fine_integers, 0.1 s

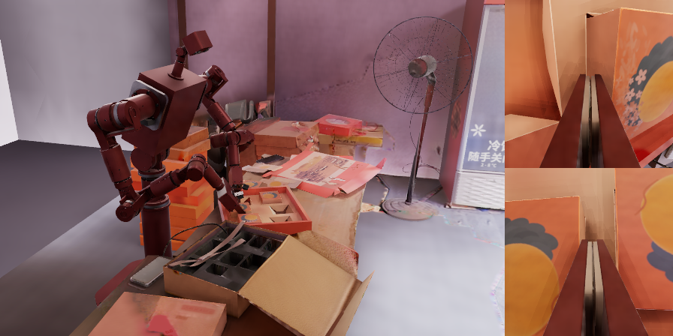R 374 -138 57, 47 34 -81, 49 -87 -8, 0. L 323 -51 51, 26 -45 -85, 42 -74 52, 0. Camera 977 -1679 846, -32 88 -34, 94 34 0
37386,-13843,5699,-27074,-6785,-8335,0,32297,-5124,5118,25179,6594,1958,0

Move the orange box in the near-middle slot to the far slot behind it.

37330,-13787,5705,-26997,-6858,-8242,0,32379,-5296,5117,25134,6506,1979,0
